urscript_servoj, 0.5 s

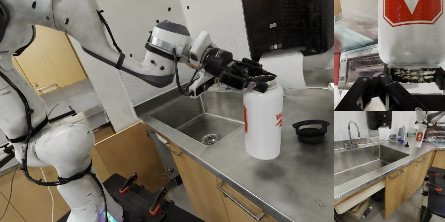R joints 26 -11 -63 -130 -85 126 112, 380 -486 258, -8 -84 -54, 99 -10 1, 64. Camera -67 -581 400, 65 69 -31, 61 -72 -32
servoj([0.4581, -0.1856, -1.1058, -2.2719, -1.4771, 2.2073, 1.9520])
rq_move(71)

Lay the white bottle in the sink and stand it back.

servoj([0.3685, -0.2033, -1.1229, -2.3287, -1.7160, 2.2445, 2.0528])
rq_move(189)
